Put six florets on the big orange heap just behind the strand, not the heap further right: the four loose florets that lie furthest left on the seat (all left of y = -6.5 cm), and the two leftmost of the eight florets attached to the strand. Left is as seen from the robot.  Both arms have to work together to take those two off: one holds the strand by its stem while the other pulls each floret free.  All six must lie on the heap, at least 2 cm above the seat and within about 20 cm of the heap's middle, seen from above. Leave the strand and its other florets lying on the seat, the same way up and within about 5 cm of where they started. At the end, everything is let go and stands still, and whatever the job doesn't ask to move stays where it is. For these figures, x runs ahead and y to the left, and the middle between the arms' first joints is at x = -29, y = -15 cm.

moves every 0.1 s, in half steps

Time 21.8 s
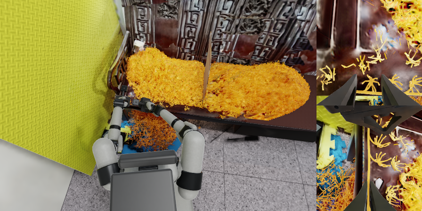C560 R458803423435566537516465592004e537733340 L435801433504581558598507483032e434741325

L498516500
L500508502
L500504502
L500504502
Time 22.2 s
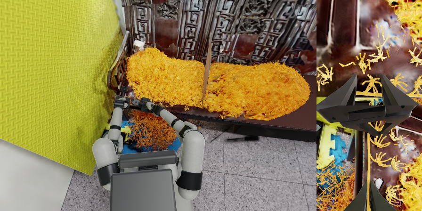C560 R458803423435566537516465592004e537733340 L435803433504581558598507483032e435741325

L504502500502500500468
L508500501502500500468
L504500500502500500481
L502502498500500500483
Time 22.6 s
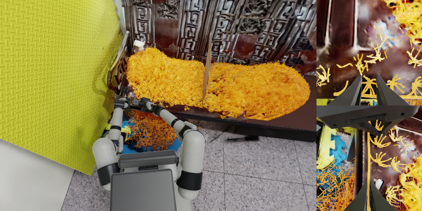C560 R458803423434566537516465592004e537733340 L436803433505581559598506483019e435742325

L502496498500500500483
L502492498500500500483
L502482500
L502474500
L502464502
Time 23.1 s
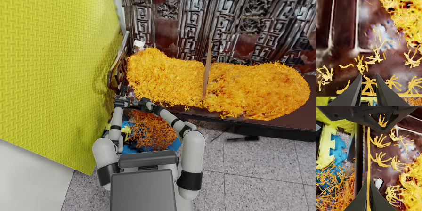C560 R458803423435566537516465592004e537733340 L436800434505581559598506483019e435742324

L502460502
L502472502
L502488500
hold
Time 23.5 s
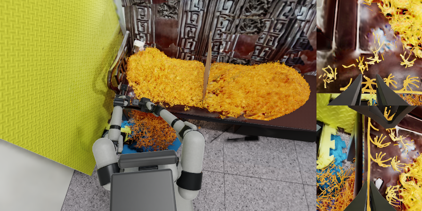C560 R458803423435566537516465592003e537733340 L436797433505581558598506483019e435742324

hold
L500496500
L500496498
hold
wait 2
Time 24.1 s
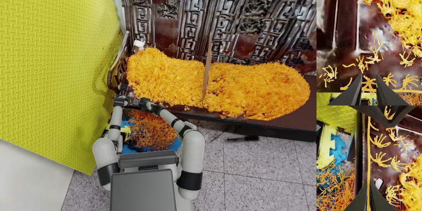C560 R458803423435566537516465592003e537733340 L436796433505581558598506483019e434742324

hold
R500500500500500500514
R500500500500500500511
R500498500500500500509
R500498498
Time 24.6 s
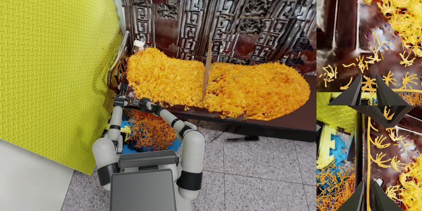C560 R458803423435566537516465592013e537733340 L436796433505581558598506483019e434742324

R500490494
R499480492
R508476475 L519478516506500498490
R523476458498500498500 L536458527510500495490
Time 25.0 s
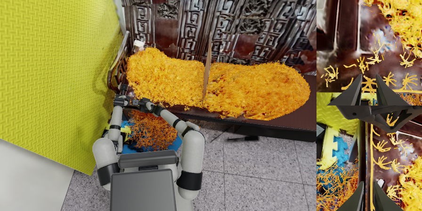C560 R458799419434566536516466593013e542732338 L437795434504580560598507484019e435742324

R544484449496502496500 L551452536513502493490
R556492446494504494500 L557456539511502493490
R558492444494504494500 L555462538509502493490
R539494459 L540474529506500494490
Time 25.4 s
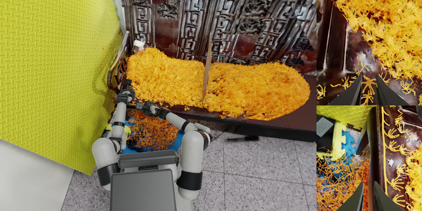C560 R467795410437569535516468593013e556731334 L447787441508576564599503483019e439740328

R541492461 L540478527508500497490
R548490456498502498500 L546480530508500497490
R556488444496500498500 L557478535508502495490
R549498464496502496500 L544478529506502496490
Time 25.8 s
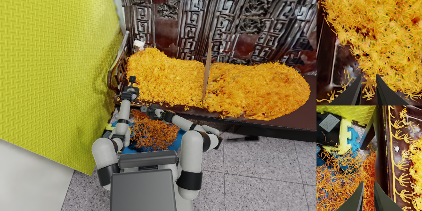C560 R476792402438570534516469594013e567727329 L455783446511573568599501483018e444738331

R547496466496502496520 L544480531508500497490
R547490458496502498520 L548484534508500497490
R554484448496500498512 L561484537509500493490
R551498466 L540482529508500495490
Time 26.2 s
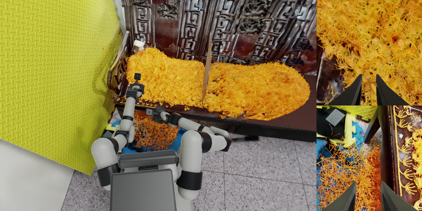C560 R485790394439572533516470594032e576721325 L465781452513569571598499483018e450734335

R551496466 L538492529510500495490
R551486462498502498500 L544506531513500493490
R560482456496502498500 L554514530511500491490
R550494470 L544506524509500493490
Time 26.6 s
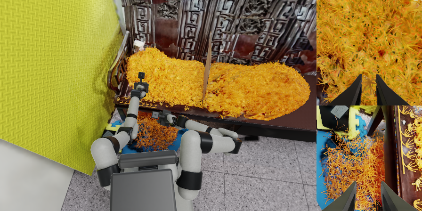C560 R495787388441574533517471594032e583714321 L472783457516564575598496483018e455730339

R540492477498500498500 L523500516506500498490
R532490478 L507502511
R528486480498500500500 L504510506
R529492486 L504512502
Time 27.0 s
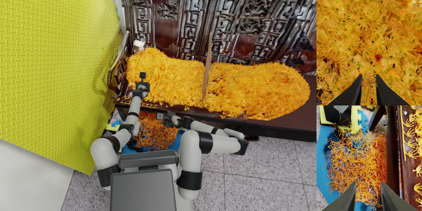C560 R502786384442575532517473595032e588708318 L473784458515562577599497483018e456727341

R519490489 L508506505
R513490491498500500500 L506502504
R511492493 L506500504
R508492495 L506500502
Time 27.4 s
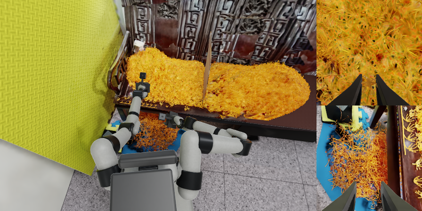C560 R506785383443576531517474595032e589705316 L473785459514562577599497484018e457725342

R506492494 L508502503
R504492494 L508502503
R504492494 L508502503
R504492494 L508500503
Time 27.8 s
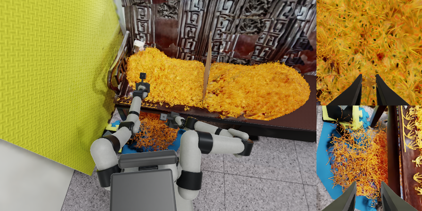C560 R507784382443576531517474595032e590703316 L473786459514562577599497484018e457724343

R502494496 L508498503500502498514
R496496498 L510498501500502498507
R494496500 L508498501500502498506
R494496500 L508500501
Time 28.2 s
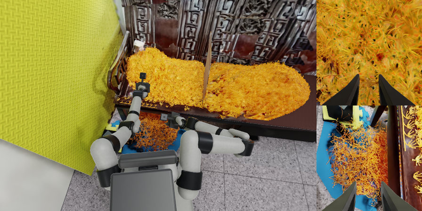C560 R508784382443576531517474595032e590702315 L473786459515563577599497484025e457723343

R496496498 L506500500
R496496498 L504498500
R496496500
hold
